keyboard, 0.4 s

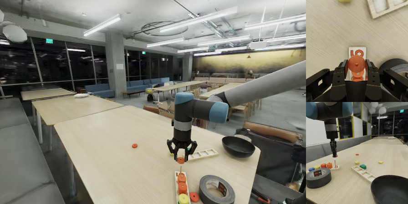R 125 398 489, 0 100 1, 99 0 -12, 34. Camera 511, 0 26 97, 100 1 0

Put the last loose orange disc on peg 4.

> a1 f24 s8 x34
